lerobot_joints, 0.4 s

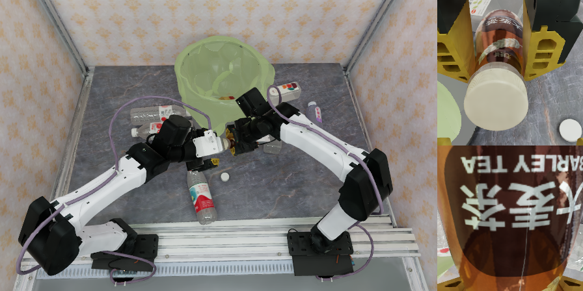R joints 38 94 78 -48 -15 113, 283 -24 161, 16 47 -87, -92 -25 -30, 37. L joints -36 70 50 -19 17 37, 247 29 190, 38 -70 -61, -92 -23 -30, 61. Camera -151 37 947, 48 -3 -88, -2 -100 2
{"right_j1.pos": 38.1, "right_j2.pos": 93.6, "right_j3.pos": 78.3, "right_j4.pos": -48.3, "right_j5.pos": -15.3, "right_j6.pos": 112.8, "right_grip.pos": 39, "left_j1.pos": -36.4, "left_j2.pos": 70.0, "left_j3.pos": 49.8, "left_j4.pos": -18.6, "left_j5.pos": 17.3, "left_j6.pos": 37.3, "left_grip.pos": 66}

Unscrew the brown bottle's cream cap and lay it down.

{"right_j1.pos": 37.9, "right_j2.pos": 93.8, "right_j3.pos": 78.7, "right_j4.pos": -48.3, "right_j5.pos": -15.3, "right_j6.pos": 112.4, "right_grip.pos": 0, "left_j1.pos": -38.7, "left_j2.pos": 75.6, "left_j3.pos": 51.8, "left_j4.pos": -13.0, "left_j5.pos": 13.5, "left_j6.pos": 34.2, "left_grip.pos": 67}
